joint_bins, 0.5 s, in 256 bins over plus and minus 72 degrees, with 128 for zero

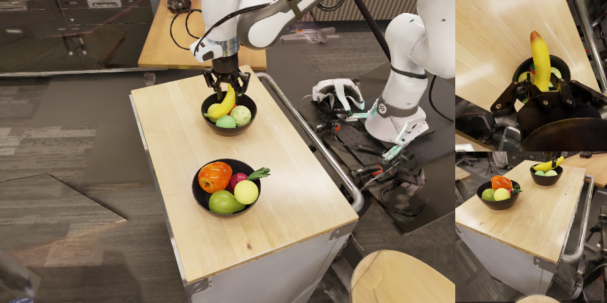R joints 5 12 -22 -115 5 122 -69, 543 -160 80, -7 3 -100, -74 67 7, 53. Camera 843 557 728, -25 -60 -76, -92 38 0

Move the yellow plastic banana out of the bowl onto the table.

128 128 128 128 128 128 128 0
